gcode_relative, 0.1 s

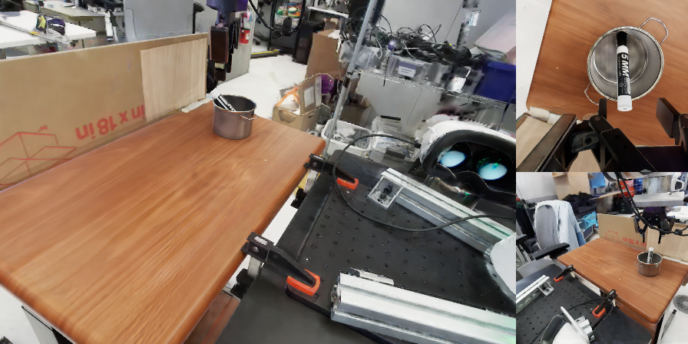R 592 -125 130, -2 -1 -100, -38 93 -1, 53. Camera 254 402 315, 32 -76 -56, -87 -47 15

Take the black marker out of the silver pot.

G91 G1 X0.0 Y0.0 Z0.0 A0.0 B0.0 C0.0 S52.9
